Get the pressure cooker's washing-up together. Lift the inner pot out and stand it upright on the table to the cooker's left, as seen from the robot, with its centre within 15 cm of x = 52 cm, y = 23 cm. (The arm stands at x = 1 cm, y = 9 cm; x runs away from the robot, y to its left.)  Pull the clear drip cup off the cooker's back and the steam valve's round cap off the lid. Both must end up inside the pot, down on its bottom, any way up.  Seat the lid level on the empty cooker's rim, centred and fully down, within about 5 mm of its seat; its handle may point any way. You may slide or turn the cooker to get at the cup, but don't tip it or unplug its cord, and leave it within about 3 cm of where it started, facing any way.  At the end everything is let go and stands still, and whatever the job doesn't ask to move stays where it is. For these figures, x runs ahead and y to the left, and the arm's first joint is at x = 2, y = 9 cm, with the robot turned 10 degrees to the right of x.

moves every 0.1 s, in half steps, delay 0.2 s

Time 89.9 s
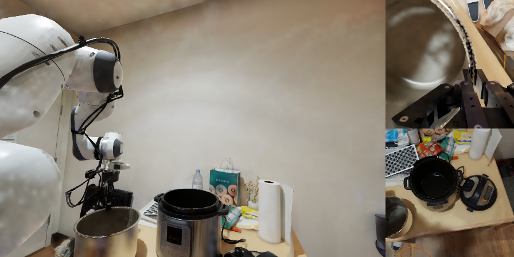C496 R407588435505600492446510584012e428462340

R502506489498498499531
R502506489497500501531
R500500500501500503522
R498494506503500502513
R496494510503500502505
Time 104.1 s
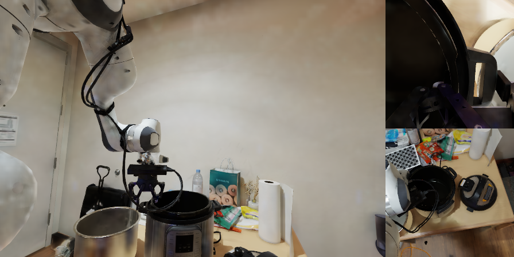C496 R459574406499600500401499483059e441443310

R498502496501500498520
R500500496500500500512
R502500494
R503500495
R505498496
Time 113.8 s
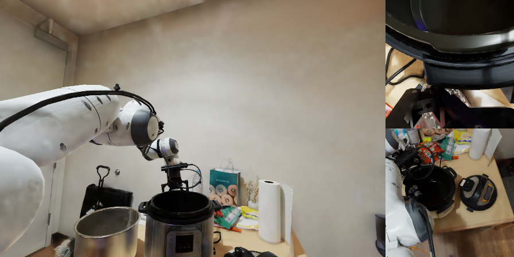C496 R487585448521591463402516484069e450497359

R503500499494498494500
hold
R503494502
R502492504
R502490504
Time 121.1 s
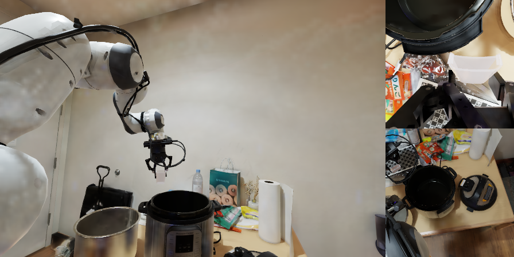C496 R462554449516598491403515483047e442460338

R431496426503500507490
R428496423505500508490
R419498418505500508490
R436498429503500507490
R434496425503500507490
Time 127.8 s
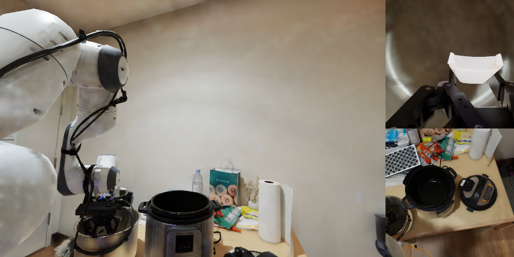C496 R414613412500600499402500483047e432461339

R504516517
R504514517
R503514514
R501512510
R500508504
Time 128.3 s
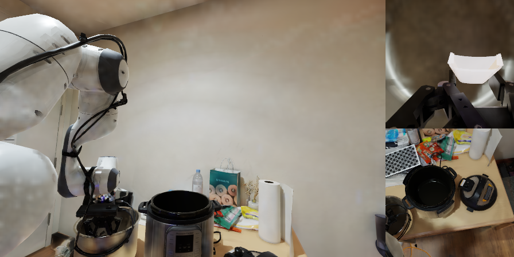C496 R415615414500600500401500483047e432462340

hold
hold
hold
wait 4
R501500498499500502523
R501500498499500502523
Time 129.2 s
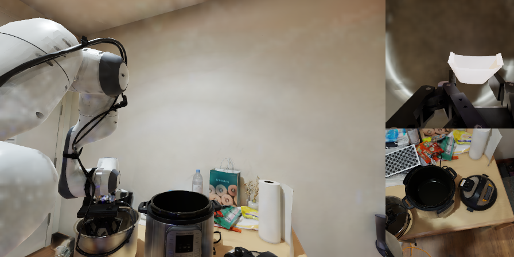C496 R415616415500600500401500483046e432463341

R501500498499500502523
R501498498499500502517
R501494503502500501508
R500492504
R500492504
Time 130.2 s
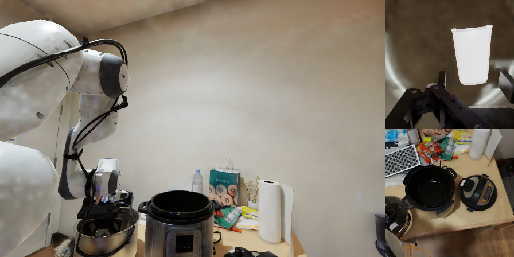C496 R415616415500600500401500483070e432464342

R498496496
R499496494
R500498493
R502500494
R502500494
R502500494
R500500496
hold
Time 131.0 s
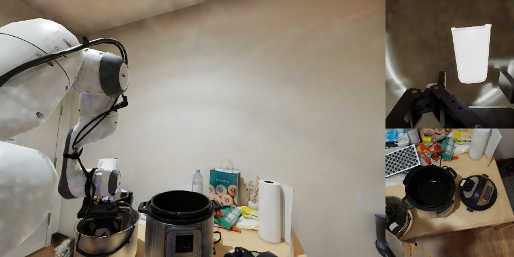C496 R415616415500600500401500483070e432463341

hold
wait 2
R500464500
R500428500
R501384498
R502352494
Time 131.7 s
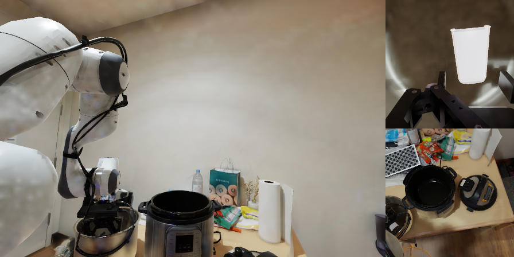C496 R414611415499600501401499483070e432459337

R504336490
R504332486
R513336482497500498513
R522342481497500498513
R534348479496500500511
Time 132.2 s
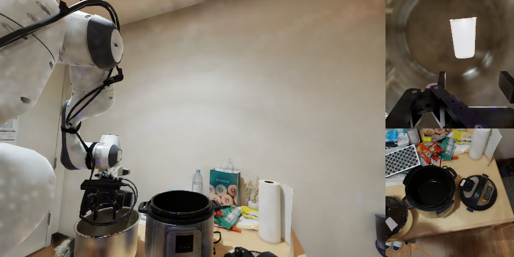C496 R415582416499600501402500483076e433448322

R541350481
R565366480
R587380479
R600418480
R603452483
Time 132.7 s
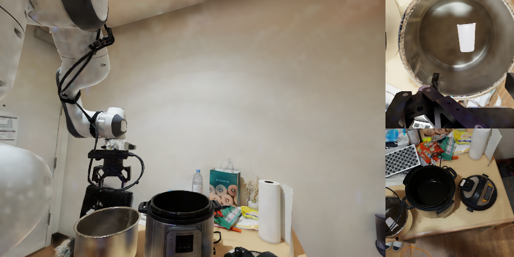C496 R425557412500600500402500482083e434441306

R601478483
R571494486
R569500485
R571500486
R576500484
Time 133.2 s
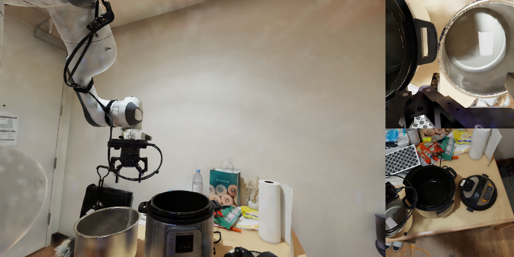C496 R440552410500600500402500482083e436439300

R570498487
R558506491
R542514493
R533520497
R528520501
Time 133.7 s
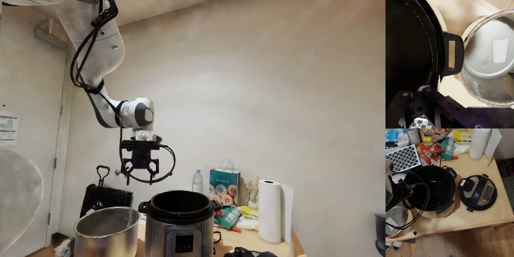C496 R453554406500600498402499482083e437439299

R525520506
R524518511
R523518512
R524520515
R524520515
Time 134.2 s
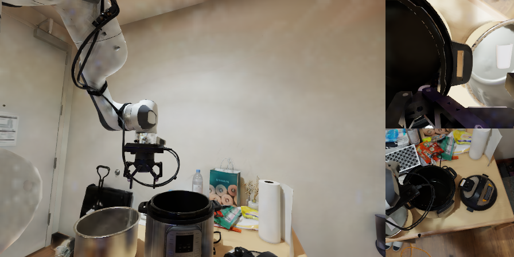C496 R456556404499600498402499482083e438439299

R520518517
R515514517
R512512519
R510510518
R510508518
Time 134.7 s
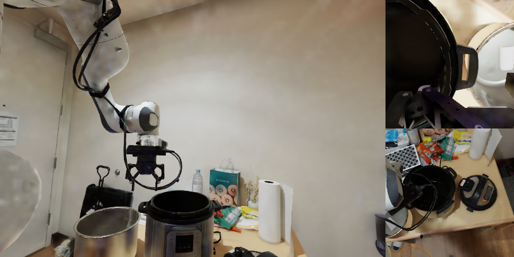C496 R457558404499600498402499482083e438439300

R510508518
R508508517
R506506513
R502502511
R499498509
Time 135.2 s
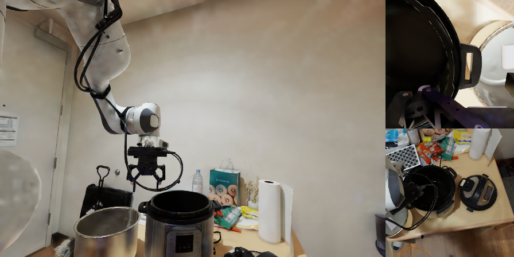C496 R459559405499600499401499483083e438440301

R497496508
R498496503
hold
hold
R500498496
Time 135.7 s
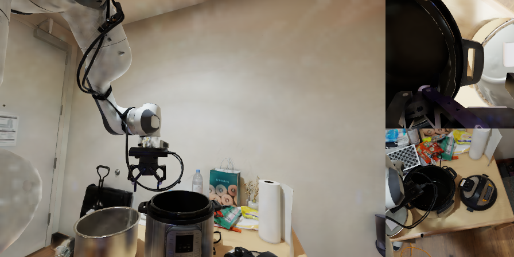C496 R459559407499600500402499483083e439440302

R500498496
R500500496
R500500496
R499500497
R499498497
R499498497
R499498497
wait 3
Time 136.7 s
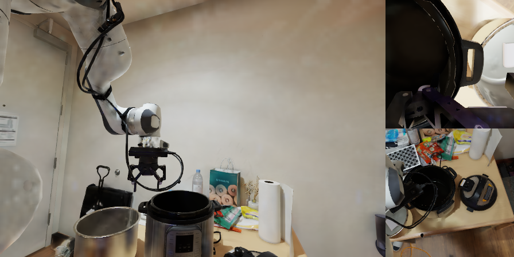C496 R459559406499600499402499483083e439440302

R501524498
R499546497
R499552497
R500558500
R501556503
R502550504506500499500
R502544504507500497500
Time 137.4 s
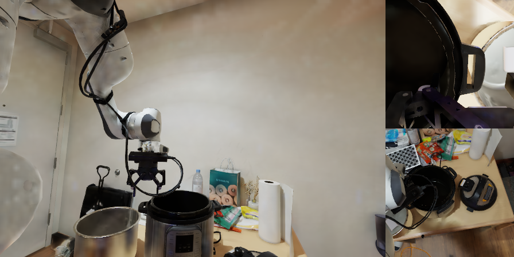C496 R458565406499600497402498483083e439441305

R503536502507500497500
R502532501507500497500
R502530501506500499500
R502528501506500499500
R502530501
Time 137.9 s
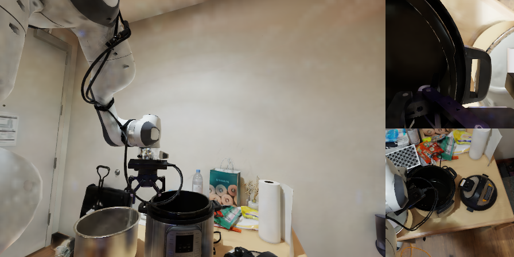C496 R458571406499600497402498482083e440442309

R502526501506500499500
R502520501506500499500
R502514501506500499500
R502510501507500497500
R502508501507500497500
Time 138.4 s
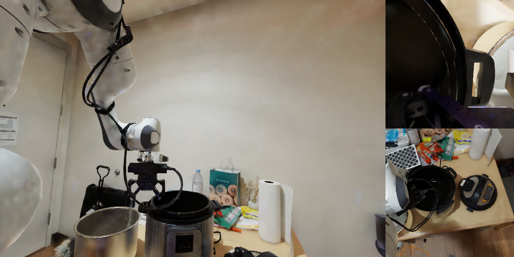C496 R458574406499600497402498482083e441443310

R501508498
R499504497
hold
hold
R500496500
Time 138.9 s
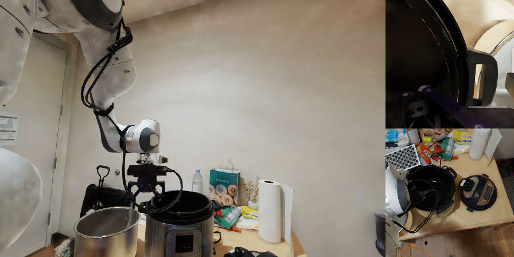C496 R459575406500600499402500482083e441443310

R500496500
R501496498
R499496497
R499496497
hold
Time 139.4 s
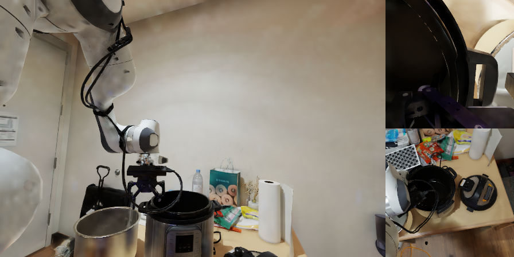C496 R459575406500600500402500482083e441443310

hold
hold
hold
hold
R500500500499500502460
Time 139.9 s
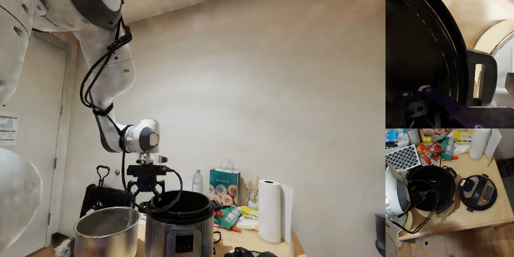C496 R459575406500600500402500482083e440442310

R500500500499500502460
R500500500499500502460
R500500500499500502460
R500500500499500502460
R497500501499500502460
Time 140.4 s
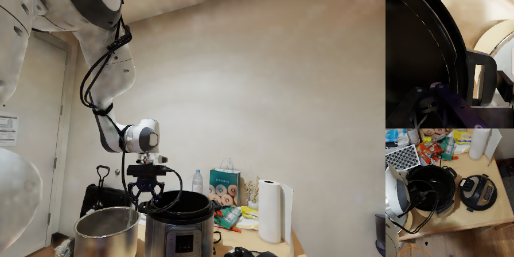C496 R459575406500600500402500482056e440442310

R497500501499500502460
R497500501499500502460
hold
hold
hold
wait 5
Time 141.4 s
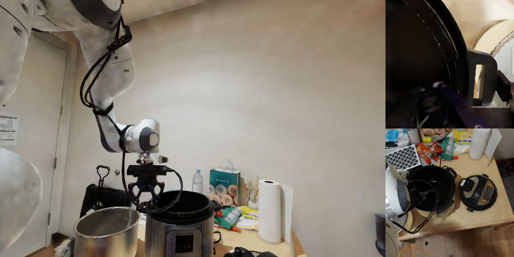C496 R459575406500600500402500482056e441442310

R506490494498512506490
R512480489498522511490
R519472486499530513490
R522464483498536515490
R525464490496538510490
R527466498496540507490
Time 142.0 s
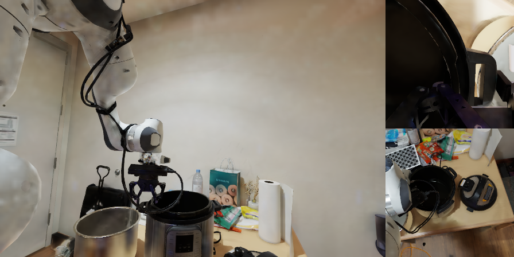C496 R459574406494600500401494489058e441443310

R526470507496540502490
R523472512497542501490
R521476516496542500490
R521476516496540500490
R523476517496540500490
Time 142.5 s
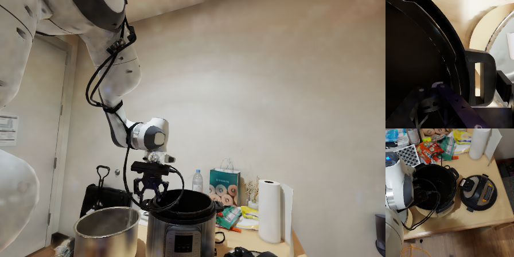C496 R461573410491600502400491501058e442443312

R523476517496540500490
R523476517496540500490
R523476517496540500490
R524476515496540500490
R524476515496540500490
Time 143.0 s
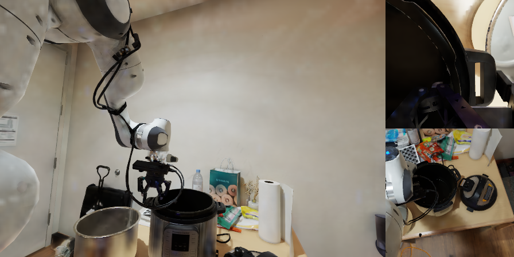C496 R463573416491600503401491514058e443445316

R524478515496540500490
R524478515496540500490
R524478515496540500490
R524478515494540501490
R524478515494540501490
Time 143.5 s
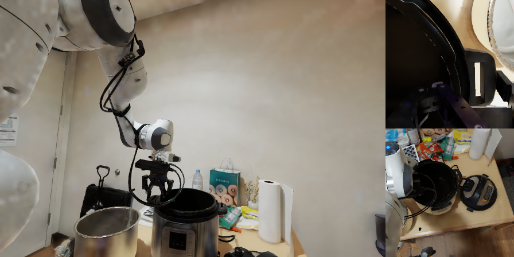C496 R465572422491600504404490526058e445447320

R525478513494540501490
R525480513496540500490
R525480513496540500490
R523480512496540500490
R523480512494538501490
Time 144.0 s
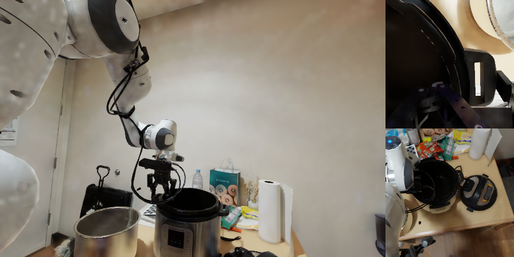C496 R468572427491599505408490537058e446449323

R524480511494538501490
R524480511494540501490
R518482505496534500490
R512482496494528498490
R502490494493514496490
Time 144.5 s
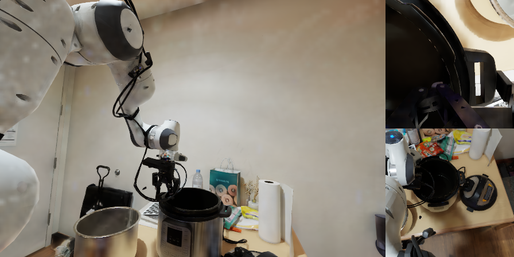C496 R472572432492599507412490547059e447451326

R495498492490502494490
R493502496489496491490
R496500495492498490490
R500498496494496491490
R506498499495492490490
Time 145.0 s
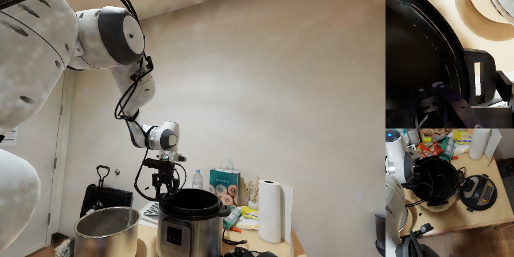C496 R470574432493600503411492545059e447453328

R503502502494488487490
R501508503495482485490
R500510504494482487490
R499510502496486488490
R499510502496490491490
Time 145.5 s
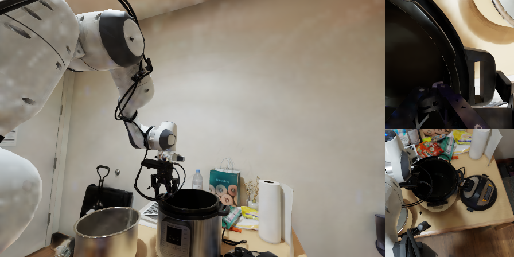C496 R470574432496600501409496541057e446453329

R499510502498492492490
R499510502497492493490
R499512502497492493490
R499512502497494493490
R499512502
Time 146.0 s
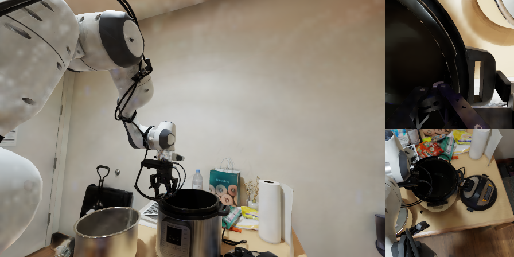C496 R470574432498600500407498538056e446453329

R499512502
R499512502
R499512502
R499510502
R499506502
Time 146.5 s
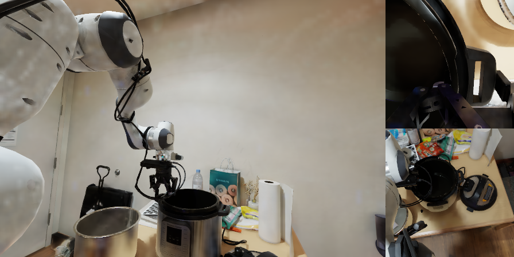C496 R470574432500600500407500536056e445453329

R500502500
R500504500500500500527
R500504500500500500527
R500504500500500500527
R503500502500502500520
R512496503503504499512
R517494503
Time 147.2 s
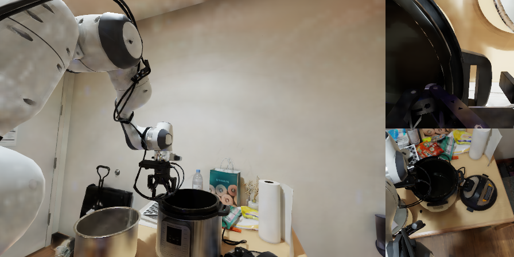C496 R468575432499600498406500534081e445454330

R517494503
R512494503
R508496503
hold
hold
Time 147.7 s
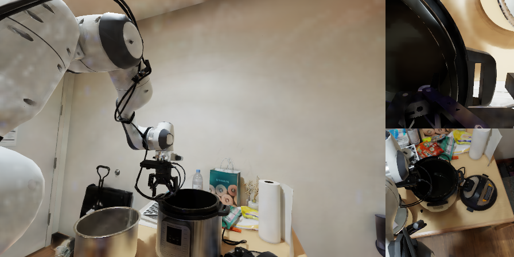C496 R470574432500600499407500536083e445454330

R496498502
R496498502
R497500501
R496500500
R496500500
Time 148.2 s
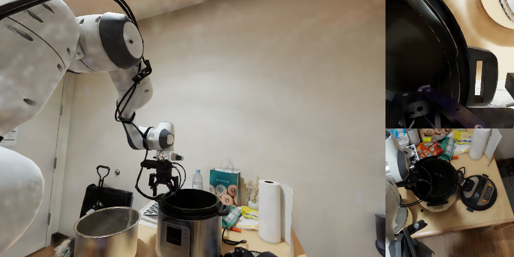C496 R471574433500600500407500537083e445454330

R495500497
R497500498
R498500496
hold
hold
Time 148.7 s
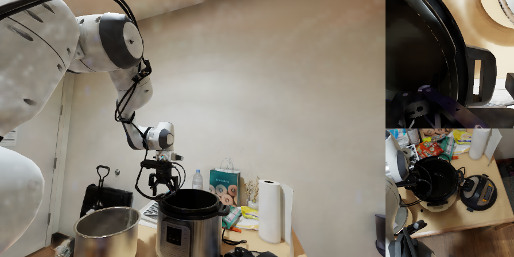C496 R470574433500600500407500536083e445454330

hold
hold
hold
hold
hold
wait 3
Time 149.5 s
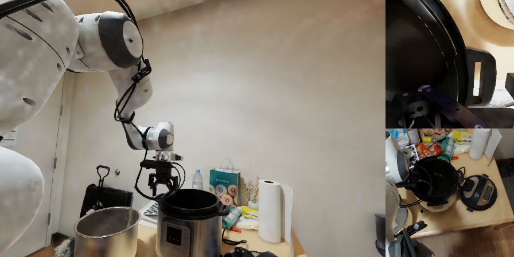C496 R470574432500600500407500536083e445453328

R500464500
R500428500
R519392493500500500487
R535370482497500501487
R563396471494498501489
R585434464494498501500
R598472461494496501500
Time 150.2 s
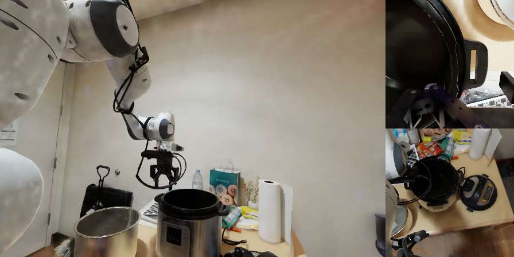C496 R473558432500600502407499537069e445449323

R573496471494496501500
R569504470493496503500
R570504468493496503500
R579502465493496503500
R563502471493498503500
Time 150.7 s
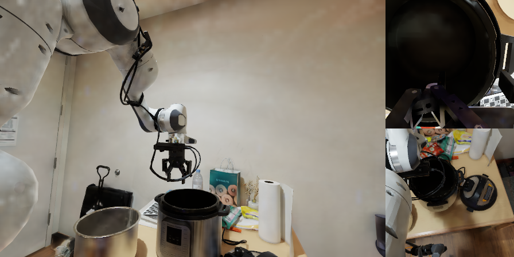C496 R488554426501600502407500538069e447447319

R567502469495500504491
R568502467495502504491
R578502462495504504494
R563502469497502505500
R565502468497506505500
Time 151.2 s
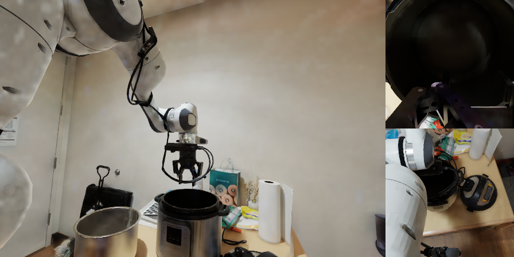C496 R502554420502600501409501540060e450447318

R566502466497510505500
R577502461497514505500
R560504469497510505500
R563504469497512505500
R566504466497514505500
